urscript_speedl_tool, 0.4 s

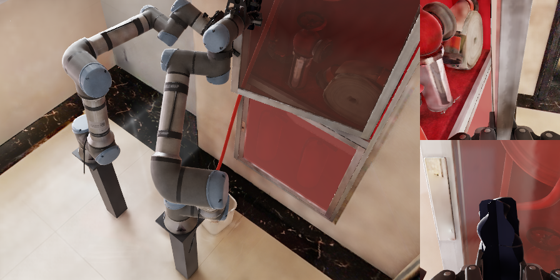R 148 848 1228, 43 27 86, 89 0 -45, 36. L 116 1114 1315, 79 47 -40, -45 0 -89, 15. Camera 2253, 0 79 61, 100 0 0

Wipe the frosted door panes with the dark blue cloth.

speedl(in_tool([0.001, 0.019, 0.009, 0.00, 0.00, 0.00]), a=5) # right
rq_move(255) # right
speedl(in_tool([0.000, 0.000, 0.000, 0.00, 0.00, 0.00]), a=5) # left
rq_move(254) # left
